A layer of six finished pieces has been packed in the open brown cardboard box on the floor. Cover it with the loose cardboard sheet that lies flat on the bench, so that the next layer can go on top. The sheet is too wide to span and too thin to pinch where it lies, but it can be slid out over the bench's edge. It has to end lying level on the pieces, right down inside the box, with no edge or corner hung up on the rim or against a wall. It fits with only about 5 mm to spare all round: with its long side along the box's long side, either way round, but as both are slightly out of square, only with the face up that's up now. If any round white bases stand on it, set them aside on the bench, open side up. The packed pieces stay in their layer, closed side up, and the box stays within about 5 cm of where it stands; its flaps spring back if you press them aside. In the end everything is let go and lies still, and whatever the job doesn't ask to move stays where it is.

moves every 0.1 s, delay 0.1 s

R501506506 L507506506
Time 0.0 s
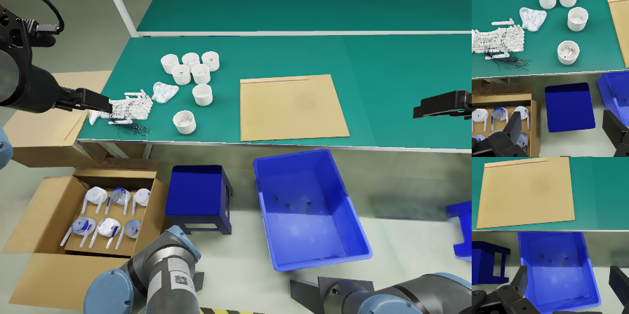C561 R592583316501587550600502495087 L413585330502588548600502491087

R502512513499500501500 L513513511499500499500
R504527528497499501500 L528527524498499498500
R505537538496498502500 L536536532497499497500
R506546547496498502500 L546544539496499497500
R506548549496499503500 L546545540496499497500
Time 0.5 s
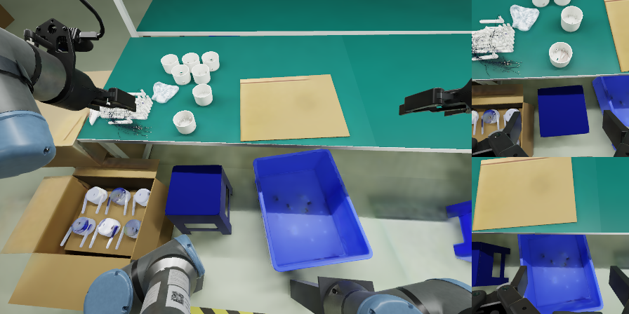C561 R594596330498588547600505496087 L427599342504589545600499492087

R506549550496499502500 L548546540496498497500
R506549550496498502500 L547546540496498497500
R507549550496498502500 L547545540496498497500
R507549550495498503500 L547545540496499497500
R507548550496499503500 L547544541496499497500
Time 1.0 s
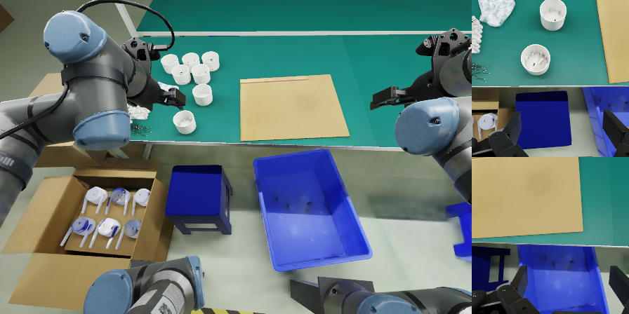C561 R597616351494591541600508498087 L446617358507591540600494495087

R506547550496498503500 L547545541496499498500
R506548550496498502500 L547545541496498498500
R506547551496498502500 L547545540496498497500
R507548550496499502500 L547545541496498497500
R507548550496499503500 L547545541497499497500
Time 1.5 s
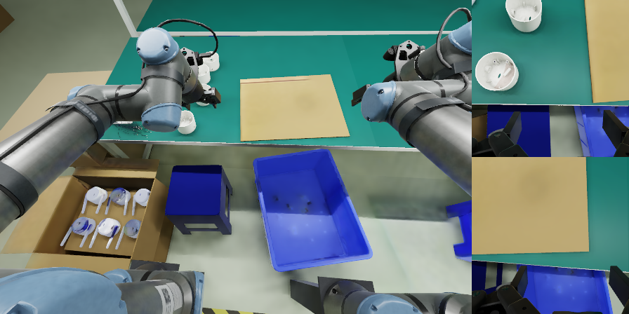C561 R599637373490593535599511500087 L467637377510593534599490498087

R507549550496498503500 L548545541497499497500
R506549551496498503500 L547545540497499497500
R507548551496498502500 L548545541496499497500
R507548550496498502500 L548545541496499497500
R506549545496498502500 L545546539496498497500
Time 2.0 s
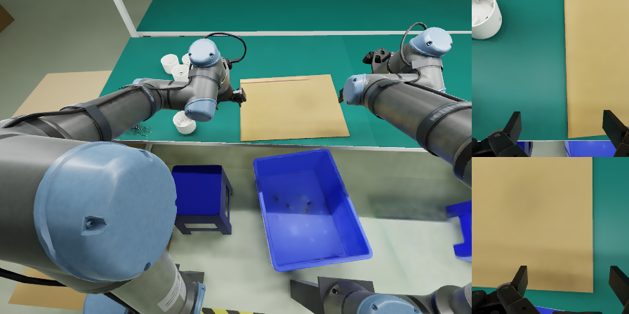C561 R602658396485594529599515502087 L488657395514595529599485500087

R505550540496499502500 L542547536497498497500
R504549529497500502500 L532549527498499498500
R503547522 L525550521
R502541513 L515545512
R501535510 L510539509
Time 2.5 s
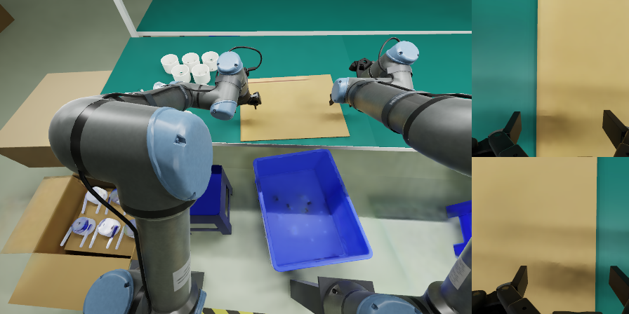C561 R604681409483595526598518502087 L503680407516595526598483502087

R501525504 L504527503
R501519502 L502519502
R501511500 L501511500
R500510499 L500509500
R500507499 L500507499
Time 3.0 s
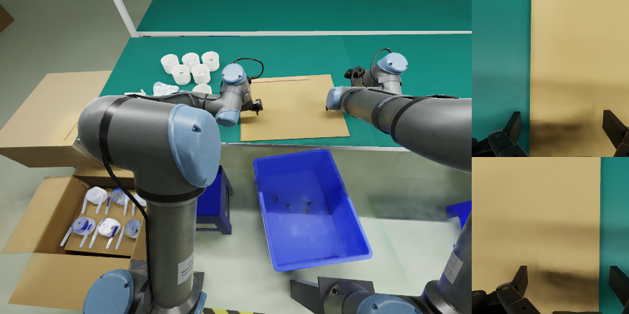C561 R604687410483595526598517502087 L503687408516595527598483502087

R500507500 L500506500
R500506500 L500505500
R500505500 L500505500
R500504500 L500506499
R500505499 L500507499
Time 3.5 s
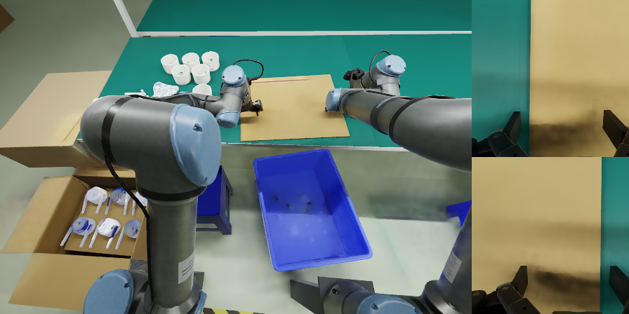C561 R604689410483595526598517502087 L503688408516595527598482502088

R500500500 L500500500
L500500500
L500497500
L500497500
L500496500
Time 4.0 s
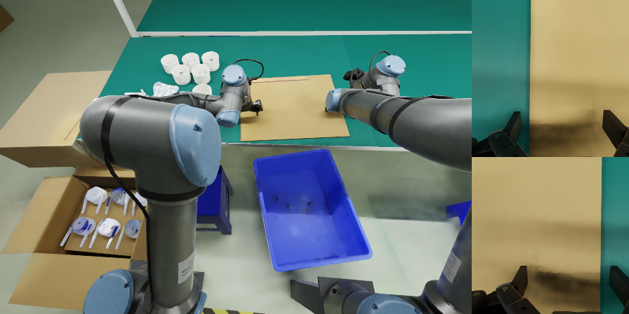C561 R604689410483595526598517502088 L503687408516595526598483502087

L500498501
L500498501
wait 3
L500500501
hold
L500501500
L500502500
L500502500
L500503499
L500503499
L500502499
L500502499
hold
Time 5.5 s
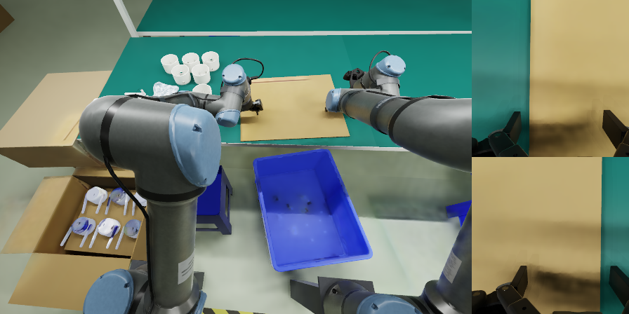C561 R604689410483595526598518502088 L503687408516595527598483502087

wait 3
L500498500
L500496500
R495500500 L505496500
R489500500 L511496501
R486500500 L513497502
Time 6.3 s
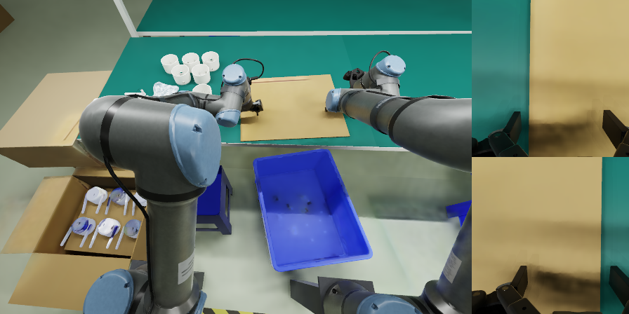C561 R603689410483595526598518502088 L505687408516595526598483502087

R488500500 L511499501
R492500500 L506499501
R494500500 L505499501
R496497498 L502497500
R497495496 L501494498
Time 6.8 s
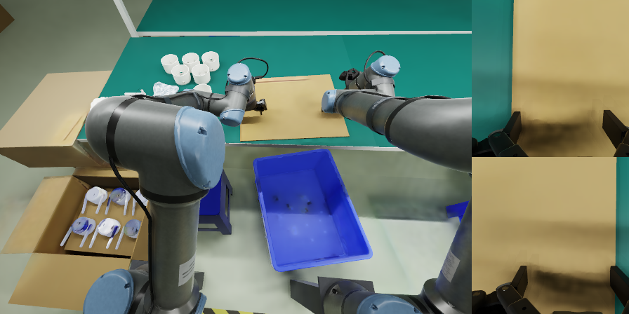C561 R600689410483595525598517502088 L508687408516595526598483502087

R498494486 L500493489
R498494478501501500500 L500492481501501500500
R498496467 L499494471
R498497462501502500500 L499495467501502500500
R498499461 L499498467501502500500
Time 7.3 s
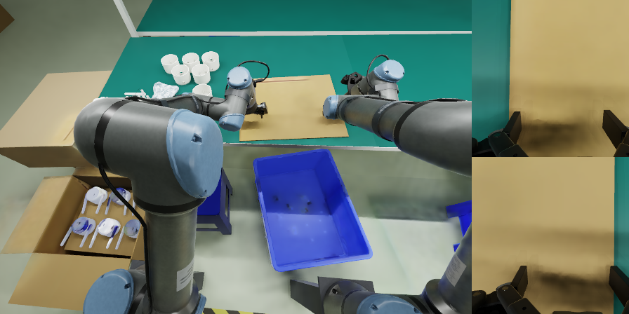C561 R599687399483595526598518501087 L508685398516595526599483501087

R498499464500502500500 L499498471501503500500
R498502476 L499501480
R499503485 L500501487
R504502495 L496501495
R508501496 L492498498
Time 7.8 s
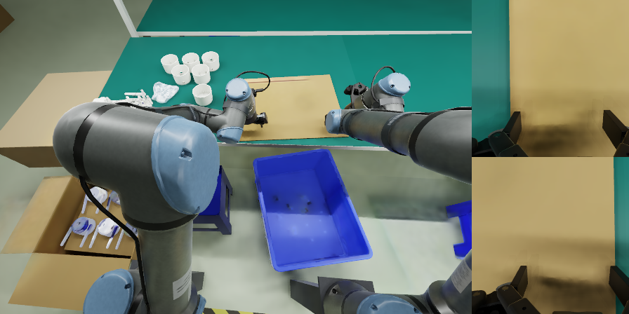C561 R600688389483595527598518499088 L507686389517595526599483498087

R512486498 L491485495504503504500
R512470500 L494474489507506509500
R509446500 L503467476515512519500
R507434499 L511470467521517525500
R503428488501501499500 L523481461525520530460
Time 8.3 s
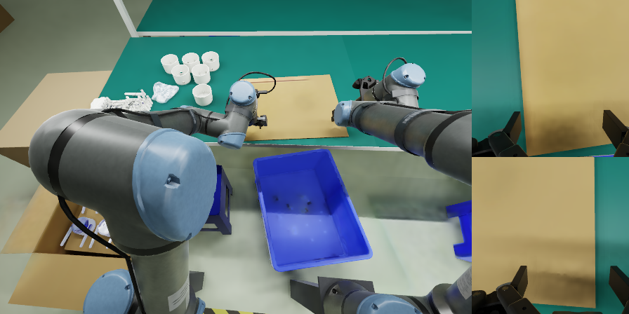C561 R604670388483595526598518499087 L507677380500590543598509482087

R501430478501501498500 L529491463525520530460
R496436464500502497500 L534499464524520531460
R493441459500501496500 L534501464524520531468
R491445453500502496500 L535501464524520531482
R492446452500501496500 L535502463524520530493
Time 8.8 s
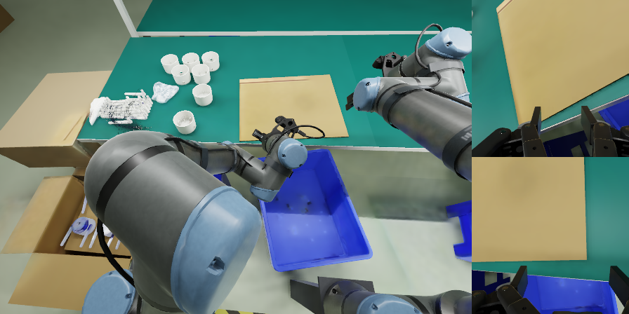C561 R602645373488596526599513497087 L521675366482565574576557468040

R491447451500502496500 L535502463524520531500
R491448451500501496500 L535501463524519531500
R491448450500502496500 L537505468523519530500
R492447450500501496500 L539509471522519529500
R491447450500502496500 L546521484522518528500
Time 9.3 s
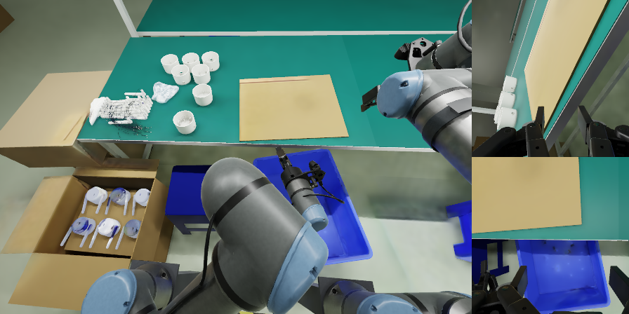C561 R598618348495596526600506494087 L539678349489521597526595482039

R491448451500501496500 L552530493522517528500
R491448452500502496500 L542530516516513520500
R492448452501501496500 L529522530510509514500
R493458462501501497500 L511509535504504505500
R495469471 L505505527502501503500
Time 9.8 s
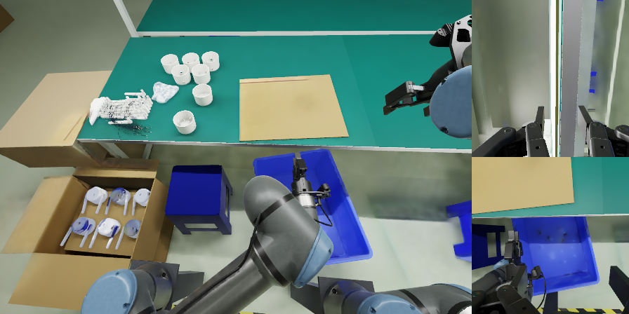C561 R595597328501596526600501492087 L553687357502500600500600500039

R497485488 L499500514
R499493495 L500500507
hold
hold
hold
R500504506 L500498493500500500540
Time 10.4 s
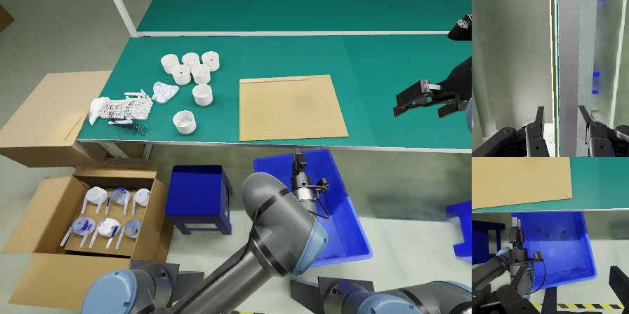C561 R595595325501596526600501492087 L553688360502500600500600500039

R501509512 L500496486500500500540
R503522524 L496489475497498496540
R504531532500499502500 L492483471495495492536
R504540541499499503500 L483478487489490484524
R505542543499498503500 L476478508486487480512
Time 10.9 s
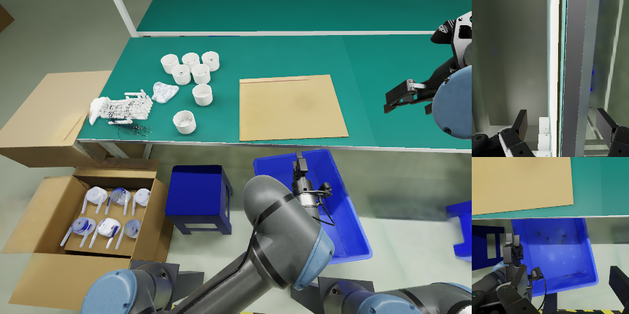C561 R596604336499596527600503493087 L551684351496507600508599493087

R505544545499498502500 L471476523483485476500
R505544545500498503500 L470476524483485476500
R505544546500499503500 L471476523482484476500
R505544545500499503500 L471477523482484476500
R505543546500498503500 L471477523482484476500
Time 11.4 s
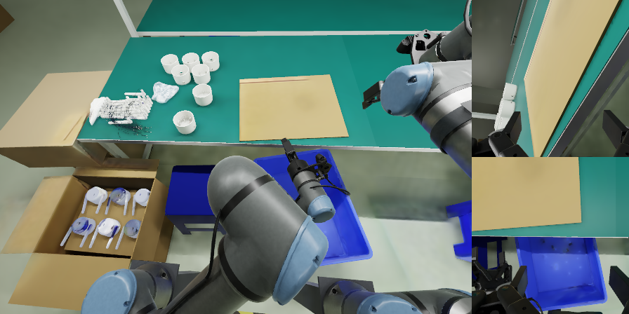C561 R598624357495596526600507495087 L537674362481538590546585474087

R505543546500498503500 L471478523483485476500
R505543546500498503500 L471482526483485476500
R505543545 L472486529483485477500
R505543545500499503500 L472493536482484477500
R505543546500499503500 L472497540483484477500
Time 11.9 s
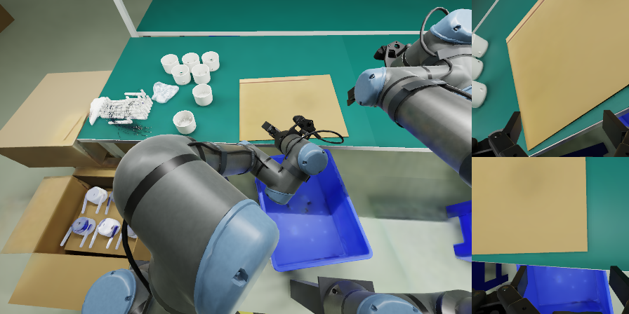C561 R600645380490596526599511498087 L523668376482571568582549470087

R505543546500498503500 L472502543483484476500
R505543546500498503500 L472502543483485476500
R505543545500498503500 L473502544482485476500
R505543545500499503500 L472502544482485477500
R504544538500499502500 L473502543483484477500
